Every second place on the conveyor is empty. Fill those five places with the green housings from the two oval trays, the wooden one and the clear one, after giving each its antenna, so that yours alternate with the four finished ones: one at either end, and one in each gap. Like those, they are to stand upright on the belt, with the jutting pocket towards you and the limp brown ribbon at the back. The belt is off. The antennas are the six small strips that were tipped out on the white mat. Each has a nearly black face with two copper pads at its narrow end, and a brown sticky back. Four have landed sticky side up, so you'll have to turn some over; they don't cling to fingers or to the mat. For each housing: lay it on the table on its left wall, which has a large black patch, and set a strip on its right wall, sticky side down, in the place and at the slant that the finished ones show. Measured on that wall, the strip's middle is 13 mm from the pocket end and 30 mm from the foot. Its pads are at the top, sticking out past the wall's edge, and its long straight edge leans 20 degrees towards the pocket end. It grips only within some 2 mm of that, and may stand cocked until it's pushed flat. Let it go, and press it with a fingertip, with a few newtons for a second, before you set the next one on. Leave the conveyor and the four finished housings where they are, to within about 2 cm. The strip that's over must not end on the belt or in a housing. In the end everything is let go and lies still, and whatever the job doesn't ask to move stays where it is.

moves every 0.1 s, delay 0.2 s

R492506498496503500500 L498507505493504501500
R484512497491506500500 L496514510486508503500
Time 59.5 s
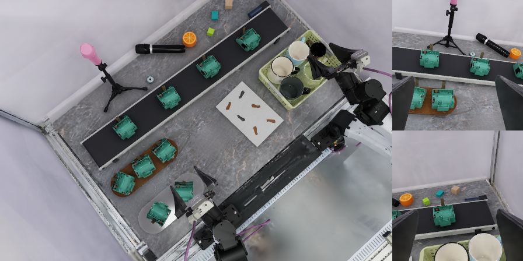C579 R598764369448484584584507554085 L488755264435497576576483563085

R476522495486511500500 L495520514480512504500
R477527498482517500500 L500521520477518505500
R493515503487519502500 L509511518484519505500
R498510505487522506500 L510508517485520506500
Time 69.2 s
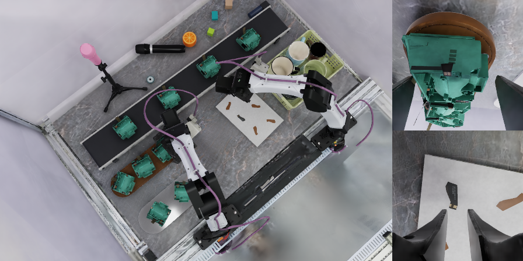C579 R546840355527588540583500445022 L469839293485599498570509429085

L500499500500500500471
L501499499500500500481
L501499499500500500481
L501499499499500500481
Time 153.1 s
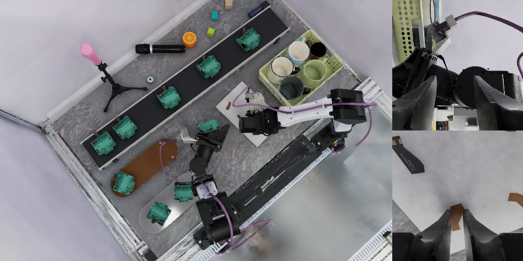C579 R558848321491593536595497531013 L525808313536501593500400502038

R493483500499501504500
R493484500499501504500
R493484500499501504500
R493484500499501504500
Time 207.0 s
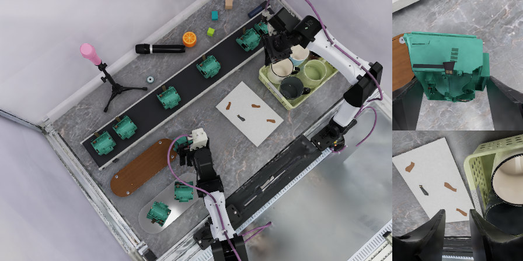C579 R563805372470595511588523542027 L491830299460553574592520535065

R486503473514472507500 L522468541542479501490
R488496482513478507500 L514463534538481500490
R488495487512481508500 L515465531533484498490
R489494489511482508500 L517467530527487497490
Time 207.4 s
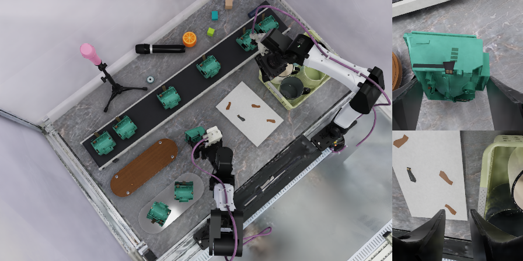C579 R562813360469595507574520565027 L501834308451536579587517546065

R490498487511481507500 L525474533523489497490
R492491490510485507500 L521475529519492496490
R490495489510483507500 L520483527517493496490
R490499488511481507500 L519491524516492496490
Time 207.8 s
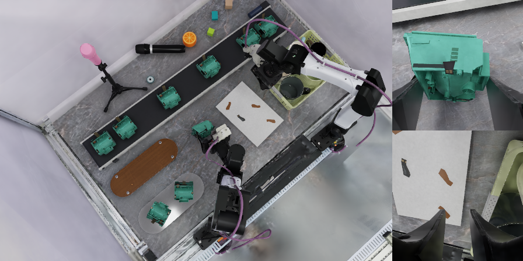C579 R560820355468594505562517577027 L508834315445525580584513553065

R490499488510481506500 L518495524514493496490
R489505485511478506500 L516502519513495496490
R487509486511476506500 L507499514514495495490
R489504491510481507500 L502492512514494495490
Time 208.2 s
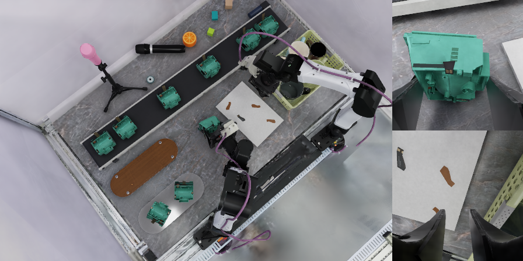C579 R560826350468595504549513586027 L514839319444522580583512555065

R488505492510481506500 L502494510511495496490
R486503496509482507500 L502497508508497496490
R486506495509482506500 L503499508507497497490
R488502496507485505500 L503499507506498497490
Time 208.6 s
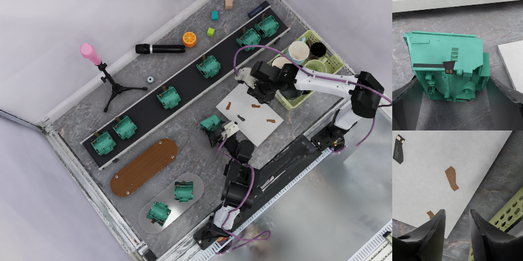C579 R560834346468595502533509594027 L514841321442518580581507558065

R488501498506487505500 L503498506504498498490
R489501499506488505500 L503498506503499498490
R490502499505489504500 L503498505503499498490
R491502498505489503500 L503498505503499498490
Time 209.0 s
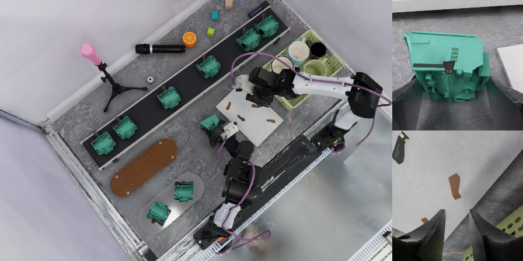C579 R559838344466594502521506598027 L514841321441516579581504559065

R490500498504490504500 L504498505503499498490
R490499498504491504500 L503498505502499498490
R491498498504491504500 L503498504
R490498498504491504500 L502498502
